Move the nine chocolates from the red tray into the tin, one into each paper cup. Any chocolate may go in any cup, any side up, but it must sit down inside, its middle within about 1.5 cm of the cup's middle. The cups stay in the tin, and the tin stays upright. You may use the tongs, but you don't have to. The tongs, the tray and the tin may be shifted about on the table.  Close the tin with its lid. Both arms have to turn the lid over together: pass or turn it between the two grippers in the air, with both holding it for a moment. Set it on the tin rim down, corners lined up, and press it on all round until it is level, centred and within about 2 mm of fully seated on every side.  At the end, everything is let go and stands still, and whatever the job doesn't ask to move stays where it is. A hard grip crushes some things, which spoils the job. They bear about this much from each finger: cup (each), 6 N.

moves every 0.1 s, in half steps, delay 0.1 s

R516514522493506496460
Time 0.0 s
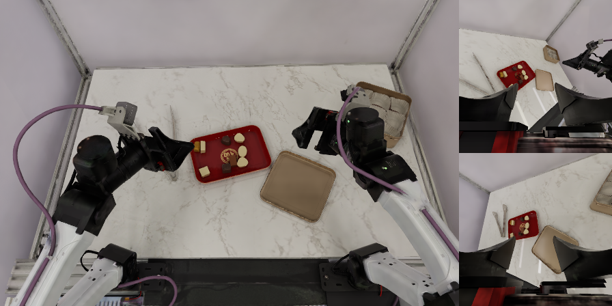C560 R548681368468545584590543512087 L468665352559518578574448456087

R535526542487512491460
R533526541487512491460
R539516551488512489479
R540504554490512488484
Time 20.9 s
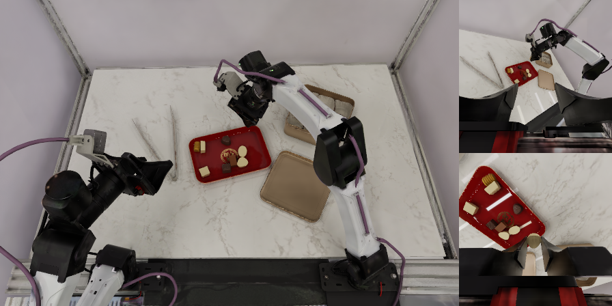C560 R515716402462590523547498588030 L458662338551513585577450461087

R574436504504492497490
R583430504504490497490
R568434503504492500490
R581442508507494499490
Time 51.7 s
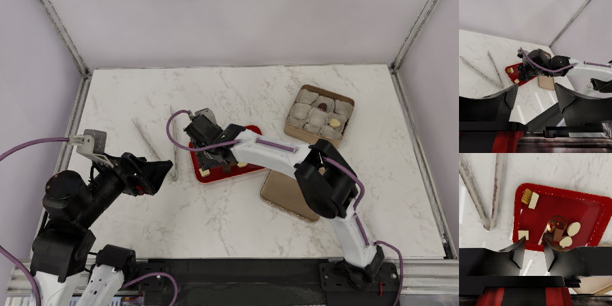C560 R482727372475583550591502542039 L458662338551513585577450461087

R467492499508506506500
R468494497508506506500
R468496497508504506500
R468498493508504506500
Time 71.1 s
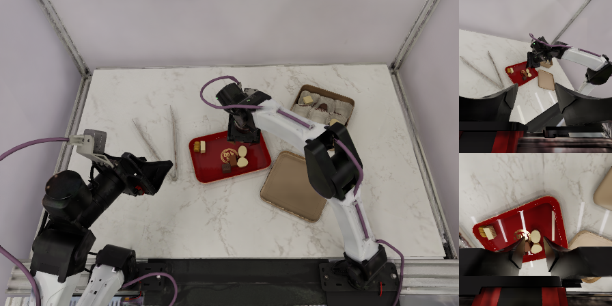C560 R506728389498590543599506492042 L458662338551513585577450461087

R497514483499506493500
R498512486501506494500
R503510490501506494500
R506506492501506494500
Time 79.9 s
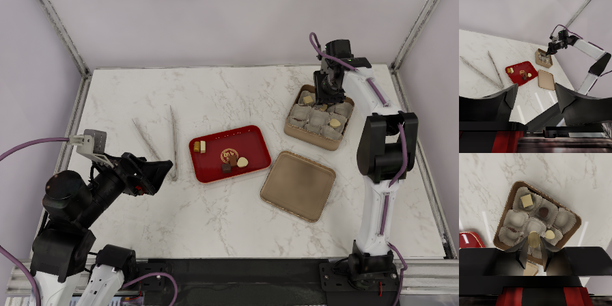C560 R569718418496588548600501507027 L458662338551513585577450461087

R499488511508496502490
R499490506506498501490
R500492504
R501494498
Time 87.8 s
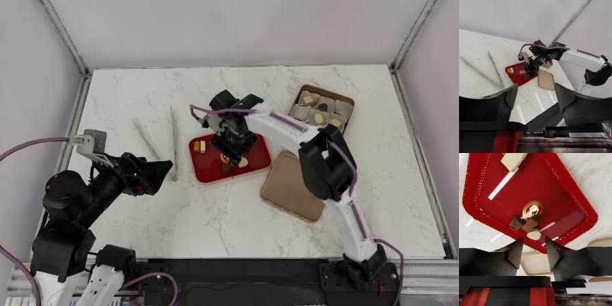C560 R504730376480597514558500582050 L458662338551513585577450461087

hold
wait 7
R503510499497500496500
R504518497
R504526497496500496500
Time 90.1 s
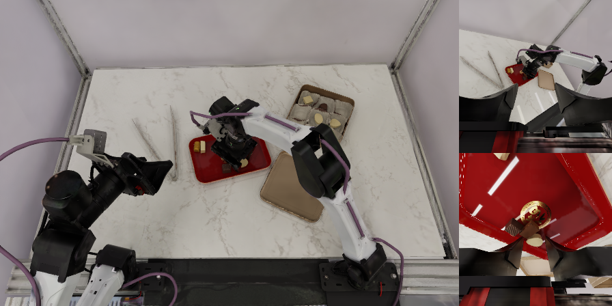C560 R505737375484598510558501581042 L458662338551513585577450461087

R500500500500500500476
R499500502501500498484
R499500502501500498484
R500500500500500500484
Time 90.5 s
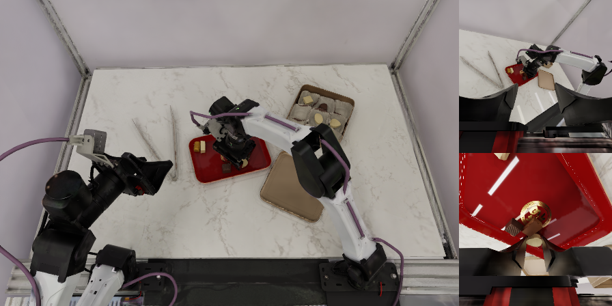C560 R505737375484598510558501581035 L458662338551513585577450461087

R496480504503500504490
R492460507508500506490
R492418512515500514490
R490378515523500521490
R523356525523508521490
R559350534522516518490
R590388535512522511490
R613434530502524501490
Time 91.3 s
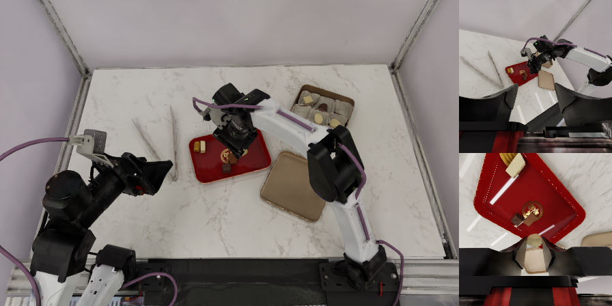C560 R507718380475594522562498579035 L458662338551513585577450461087

R616470519494524495490
R582486501492514494490
R577480499494512495490
R578468501496512496490
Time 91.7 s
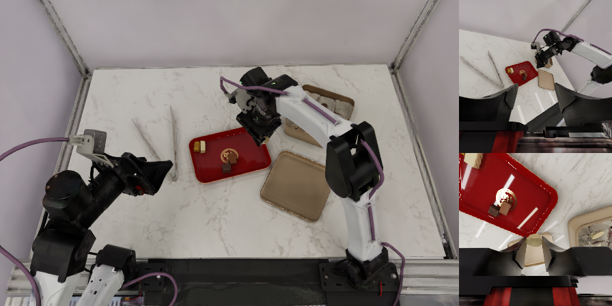C560 R522718385480596521571499570035 L458662338551513585577450461087

R592462509496516496490
R581462508497514496490
R583458509499514497490
R580454509502512496490
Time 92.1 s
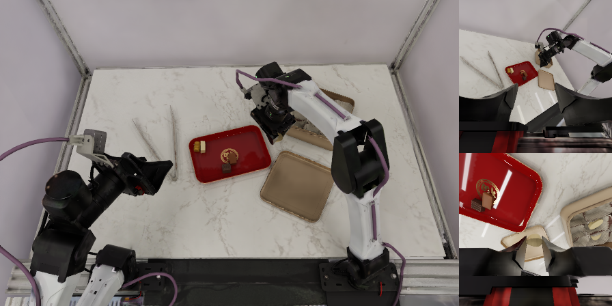C560 R534718387485597518578500563035 L458662338551513585577450461087

R588450513502514496490
R571450511504510497490
R579450517505512498490
R579454520506512496490
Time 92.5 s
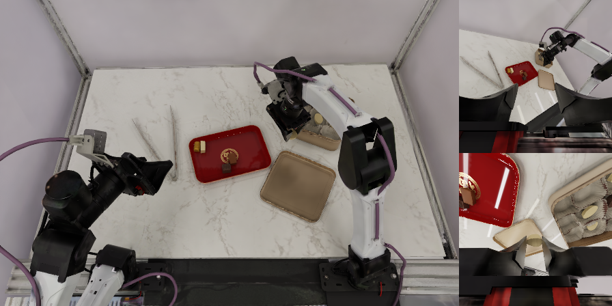C560 R544717389488598517583501555035 L458662338551513585577450461087

R589458523506514496490
R571460518506510496490
R579470522506510496490
R579480520508510497490
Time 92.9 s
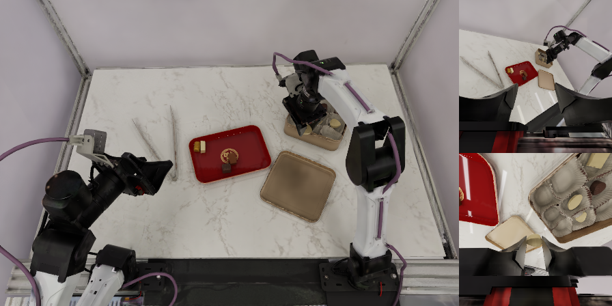C560 R554716392490598517588500548035 L458662338551513585577450461087

R585488523508512497490
R567488518508508497490
R562492520508508497490
R552496517506506496490
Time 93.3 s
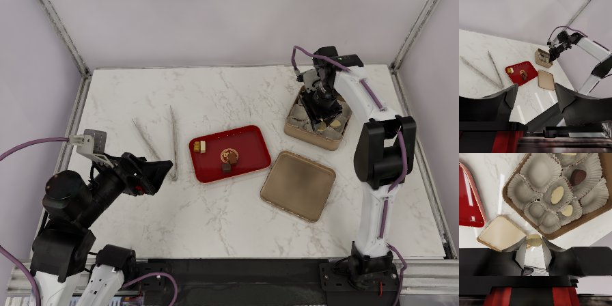C560 R566715395492598519592499540035 L458662338551513585577450461087

R547498517506504496490
R546502516506504496490
R541502516506502496490
R537504515504502497490
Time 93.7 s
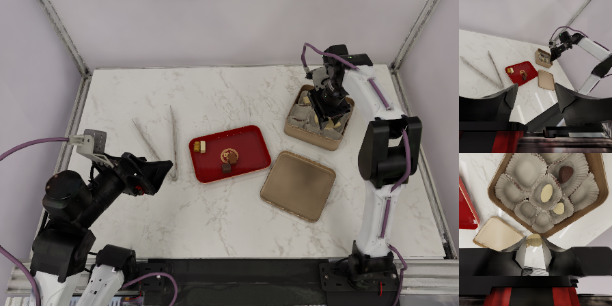C560 R571715397493597521593499536035 L458662338551513585577450461087

R530506511
R529506510502500496490
R529504513
R529500514506500496490
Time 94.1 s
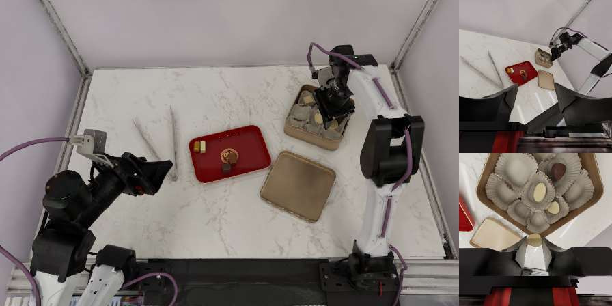C560 R573717397494598520594499535035 L458662338551513585577450461087

R529498514506502496490
R524498514506500496490
R520498510
R515498510
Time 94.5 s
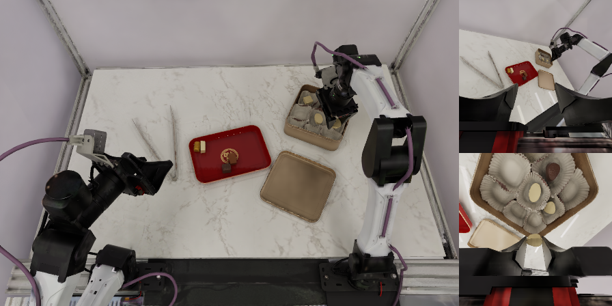C560 R576717398494597522594499533035 L458662338551513585577450461087

R513498509
R512498506
R512498506
R512496506
R509498505
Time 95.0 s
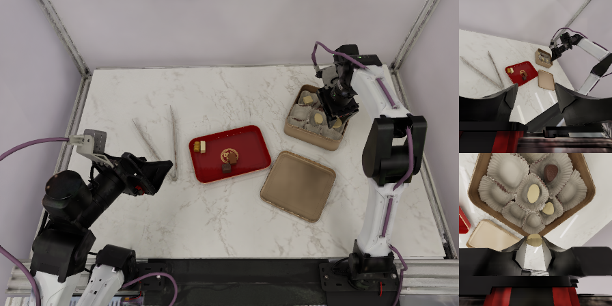C560 R577717399495597523594497534035 L458662338551513585577450461087

R505498503
hold
hold
hold
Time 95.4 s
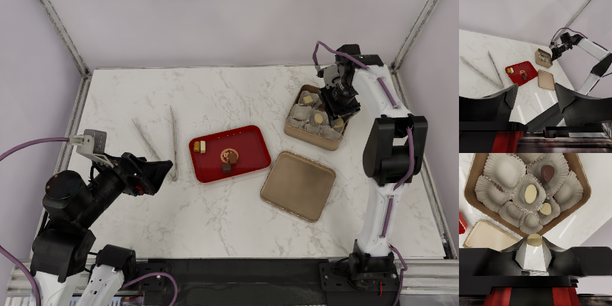C560 R577717399495597523594496534035 L458662338551513585577450461087

R497522496493500501490
R495546493488500501490
R496566491482500500490
R495580488478500500490
R495578484478500500490
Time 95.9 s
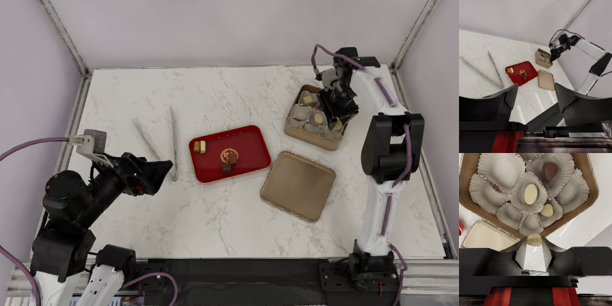C560 R577724399496598517594498534035 L458662338551513585577450461087

R496570482479500501490
R497548485485500499490
R497534487488502501490
R496522489491500500490
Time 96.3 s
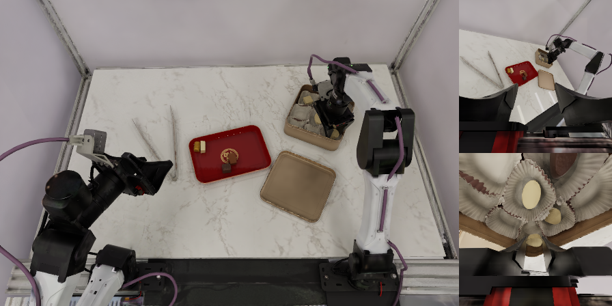C560 R577732398496599510594501534035 L458662338551513585577450461087

R498514490493502501490
R496508491496500500514
R496506491496500500506
R496506491
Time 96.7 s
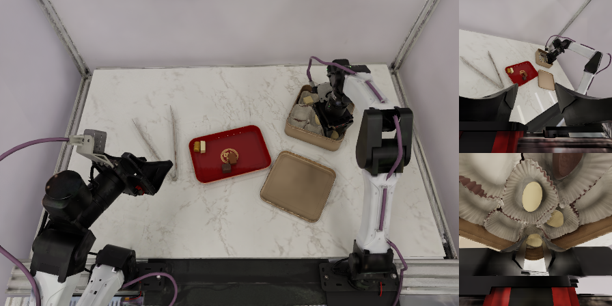C560 R577733398496600509594501534044 L458662338551513585577450461087

R498504490
R498506490
R498504490
R498504490
R500472496504502500500
R498438504515502501500
R495392509528502503500
R490348511541502503500
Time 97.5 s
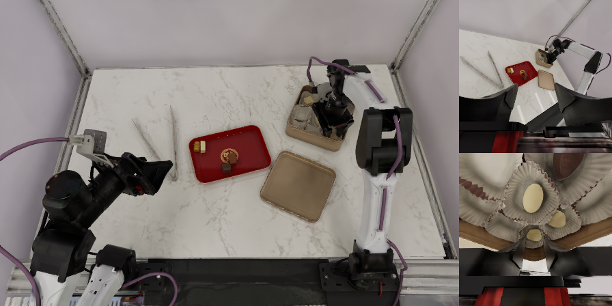C560 R577732398496599510594501534040 L458662338551513585577450461087

R490358511537502503507
R464388500529504504507
R434436489518506505505
R409464481509508505500
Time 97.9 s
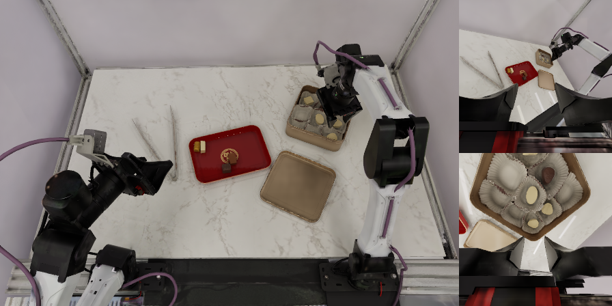C560 R576715399495597525594496533047 L458662338551513585577450461087

R421474483507506504500
R421466487512508504500
R426462487513512505500
R416462484513514505500
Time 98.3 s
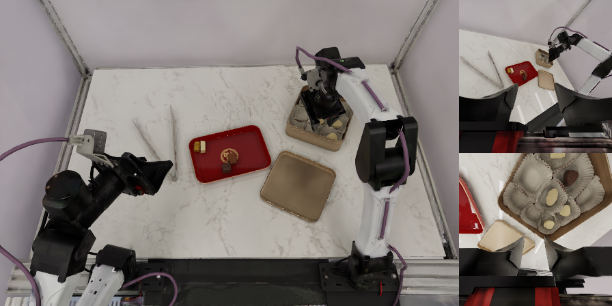C560 R564716395495597523595497532047 L458662338551513585577450461087

R424462491513510505500
R420468489514510507490
R422474490514514507489
R413476490514514507492
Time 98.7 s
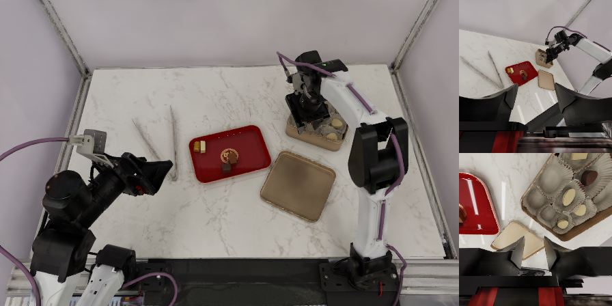C560 R552716392495597523595498530037 L458662338551513585577450461087

R424474495515512505500
R420480495515512505500
R419488497514514507500
R411496498514514507500
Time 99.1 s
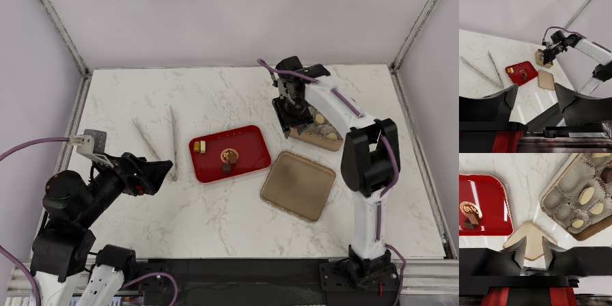C560 R541716389495597524596498527036 L458662338551513585577450461087

R424498500514512507500
R420506500512512506500
R418514499511514505500
R410522497508514506500
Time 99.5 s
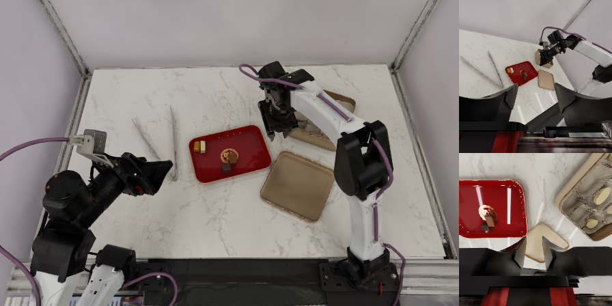C560 R530717387494596527597499524036 L458662338551513585577450461087

R421516500508512506500
R418508503512512508500
R412498509515512510500
R401496510517514511500
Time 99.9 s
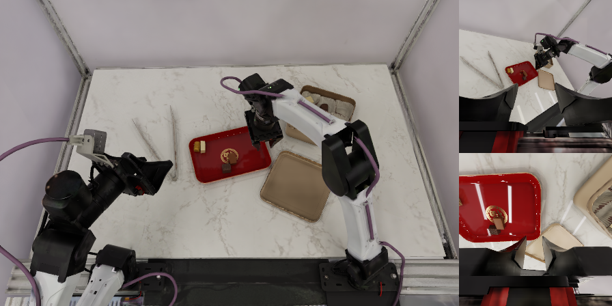C560 R520723383496597525598499522036 L458662338551513585577450461087

R411494511515510510500
R419502508513510509500
R433502509513510509500
R436502512513512509500
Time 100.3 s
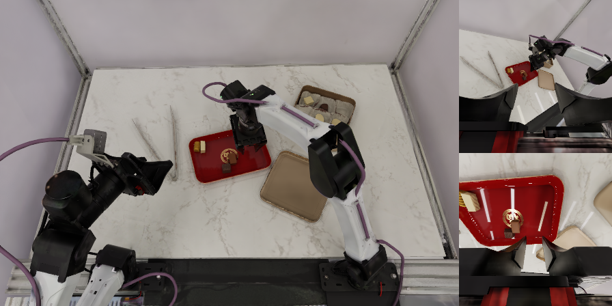C560 R509726381495596526598500520036 L458662338551513585577450461087

R436500510513510509500
R444494512513508509500
R453492514512506508500
R461492516512506506500
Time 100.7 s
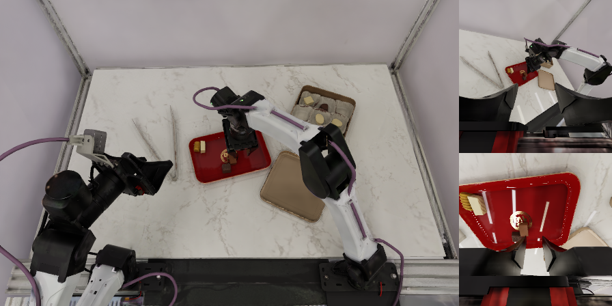C560 R504729380495596527598500517036 L458662338551513585577450461087

R461492519512504506500
R464496513512504506500
R462496512512504506500
R461494514512504508500
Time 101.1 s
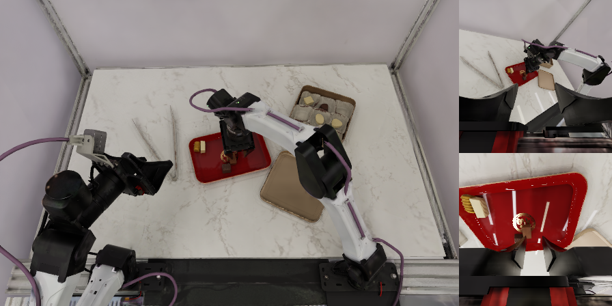C560 R502731380495596528599500516036 L458662338551513585577450461087

R464494513512504508500
R468490515510502507500
R470486514512502508500
R472482515512502508500
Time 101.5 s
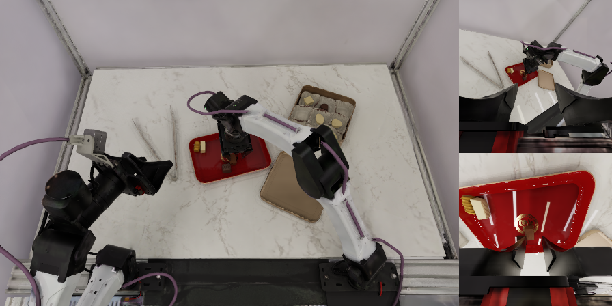C560 R500733380495596528599500516036 L458662338551513585577450461087

R475482514512502506500
R476482512511502505500
R476482512511502505500
R478482511510502507500
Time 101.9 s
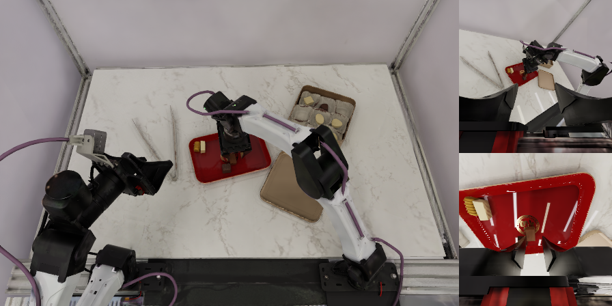C560 R499732380495595529599501516036 L458662338551513585577450461087

R485486512508502506500
R494492508
R499494506
R501494503
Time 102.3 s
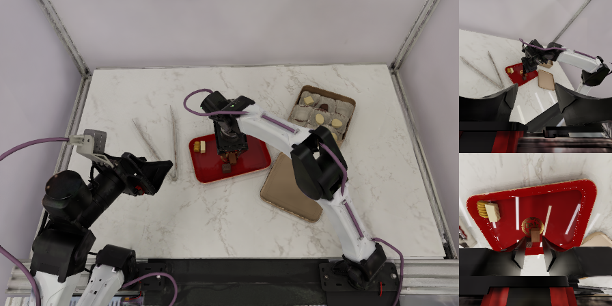C560 R497731382493594532599502515036 L458662338551513585577450461087

R502494501
R502494501
R502494501
R502496501
R502496501
R503496499
R503496499
R503496499
R503496499
R503496499
R503496499
R503496499
R503496499
hold
R502506496497498496500
R503516495496498496500
R504524493494500495500
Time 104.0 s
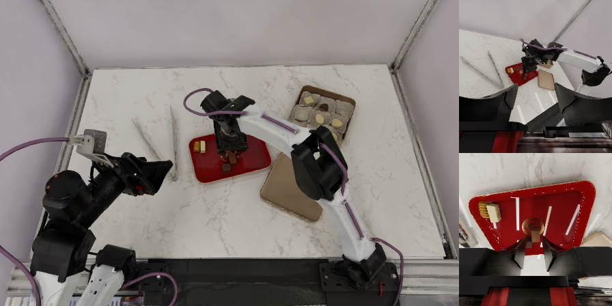C560 R497731382493594533599503515036 L458662338551513585577450461087

R505528491494500495500
R504528493494500495500
R505534491493498492500
R505540489491498491500
R507546490491498491500
R507548490489500490500
R507548490489500490500
R507546490491500491500
R507544490491500491500
R507540490491498491500
R505538491493498492500
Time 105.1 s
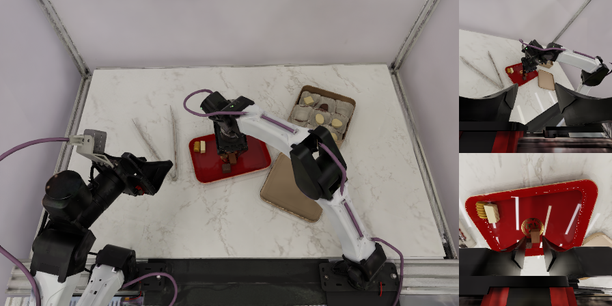C560 R497733381494595532599502515036 L458662338551513585577450461087

R504526493494500495500
R500508496
R498494499
R498494499
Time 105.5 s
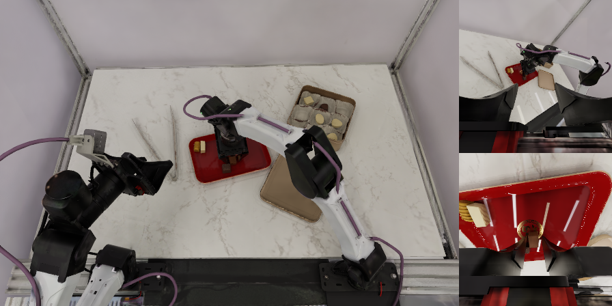C560 R498737380497596528599499515036 L458662338551513585577450461087

R498494499
R497494501
R497494501
R497496501
R497496501
R497496501
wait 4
R498498499500500500472
R498498499500500500472
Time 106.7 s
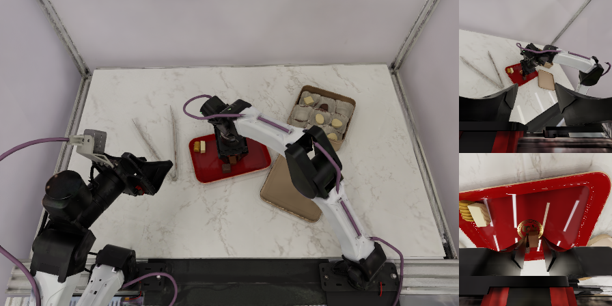C560 R498737380497596529599499515028 L458662338551513585577450461087

R498498499500500500480
R501500498500500500488
R501502498500500500488
R501502498500500500488
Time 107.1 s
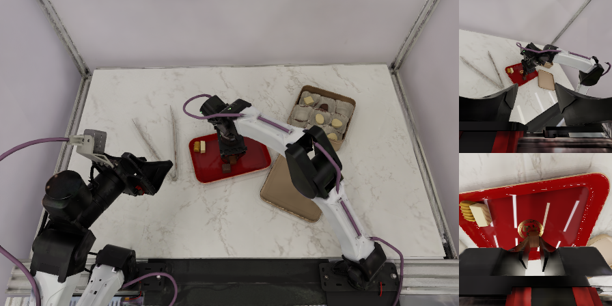C560 R498737381496596529599499515020 L458662338551513585577450461087

R497482501504500502490
R496462504506500505490
R494422508513500513490
R492384512520500519490
R519362521523506521490
R551362528521514520490
R583406531511520510490
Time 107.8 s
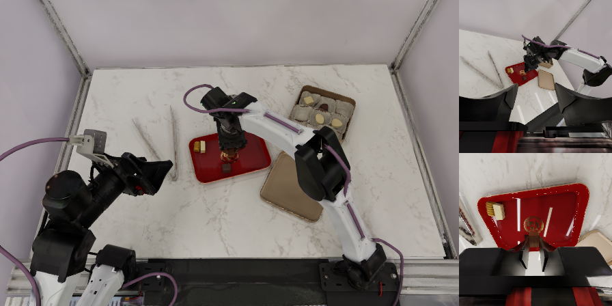C560 R497720382488592538599507515020 L458662338551513585577450461087

R604456535502526501490
R611492534496528496490
R611508525490526493490
R606498520492524494490
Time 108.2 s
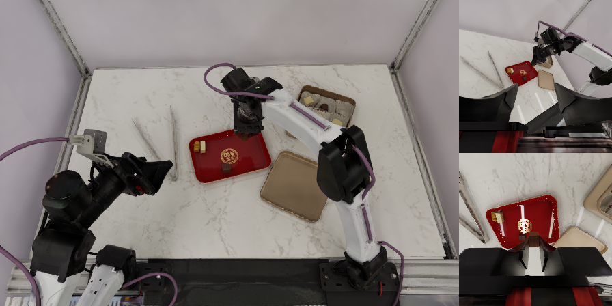C560 R511715388492592539600507502020 L458662338551513585577450461087

R603480523497524496490
R604472526499524497490
R605474524499524497490
R604478521497524496490
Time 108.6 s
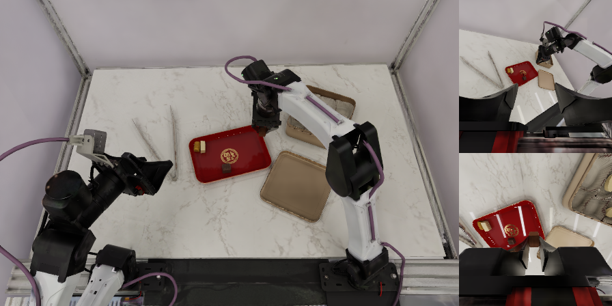C560 R524712393498592539599506491020 L458662338551513585577450461087

R604488521497524496490
R605492522499524497490
R602492525501524498490
R602500525503524499490
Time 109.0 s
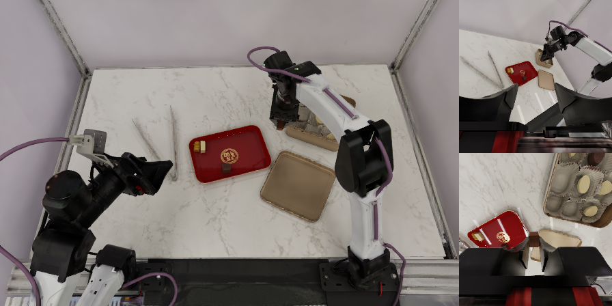C560 R538712398503593537597505478020 L458662338551513585577450461087

R599508526504522500490
R591514524506520501490
R580512527508518502490
R565506531513514502490
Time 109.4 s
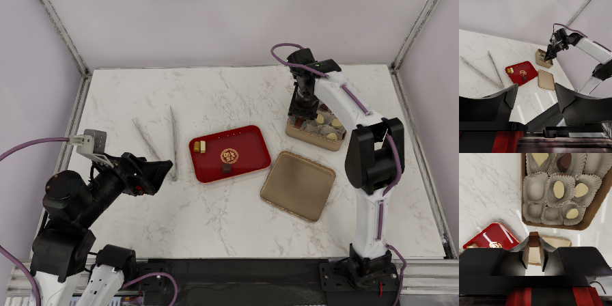C560 R552715400508594534594504467020 L458662338551513585577450461087

R551502528513510502490
R542500524513508502490
R533496519511506501490
R531494518511506501490
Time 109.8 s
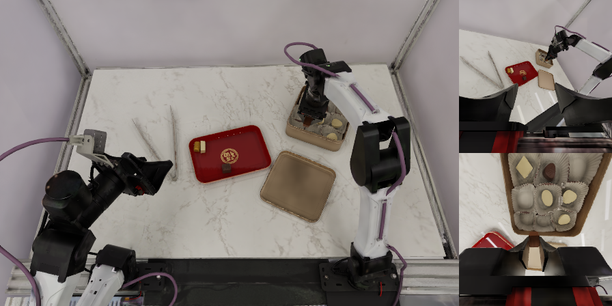C560 R557717403510593536592505462020 L458662338551513585577450461087

R530494515508504502490
R531496514508504502490
R533498515508504502490
R531500514508504502490
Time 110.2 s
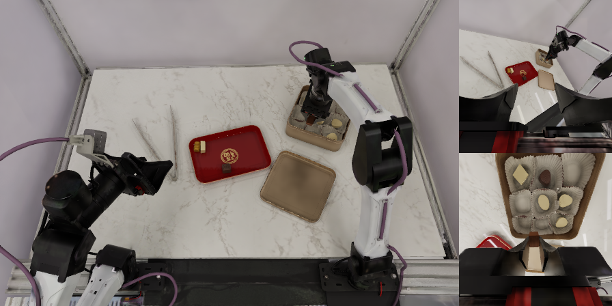C560 R559717404510592537591506460020 L458662338551513585577450461087

R528500512506504501490
R521498511506502501490
R516496508506500501490
R514496507506500501490
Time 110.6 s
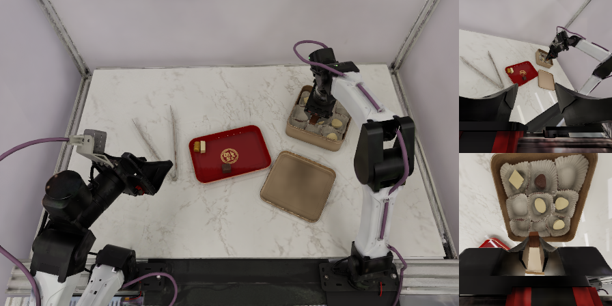C560 R562718405511592537590506458020 L458662338551513585577450461087

R512496506
R513496505
R513496505
R512496504
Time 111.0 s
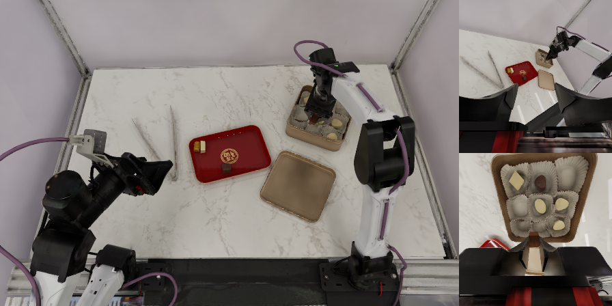C560 R562718405511592538590507458020 L458662338551513585577450461087

R506492505
R502490505
R496494503
hold
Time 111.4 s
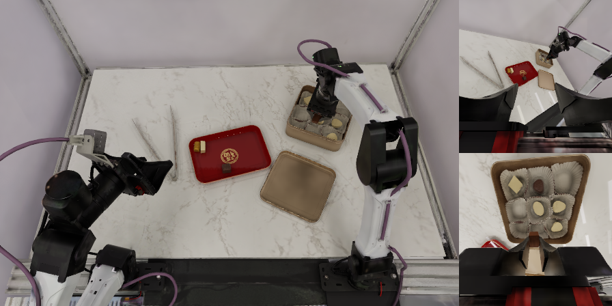C560 R564717406511591540590508458020 L458662338551513585577450461087

R499504497
R499504497
R499504497
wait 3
R504508496
R511512492496500498490
R508528493492500498490
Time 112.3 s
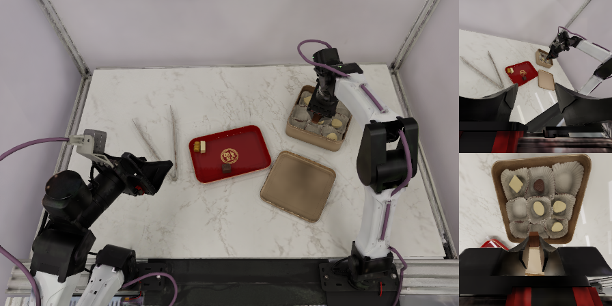C560 R564718405511591539591507458020 L458662338551513585577450461087

R508536497490500497490
R504560496484500496490
R505590491478500495490
R505590491478500495490
